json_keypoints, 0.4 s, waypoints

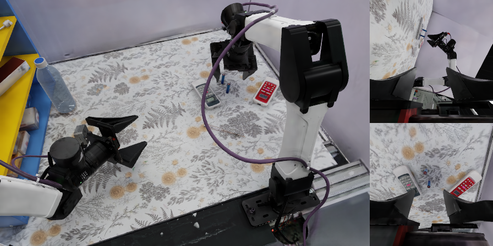R 414 -331 80, 39 -10 -92, -22 -98 1, 84. L 257 12 132, 62 -77 -17, 35 8 94, 83. Camera -137 3 702, 55 -17 -82, -31 -95 0
{"right": {"points": [367.8, -319.1, 189.6, 425.7, -280.4, 79.0, 402.7, -381.4, 80.2]}, "left": {"points": [182.6, 103.5, 152.5, 274.9, 15.4, 180.8, 239.1, 7.6, 84.0]}}

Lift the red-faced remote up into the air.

{"right": {"points": [336.5, -402.5, 177.5, 418.3, -412.4, 76.0, 344.8, -485.8, 77.1]}, "left": {"points": [182.6, 103.4, 152.6, 275.0, 15.3, 180.8, 239.0, 7.7, 83.7]}}
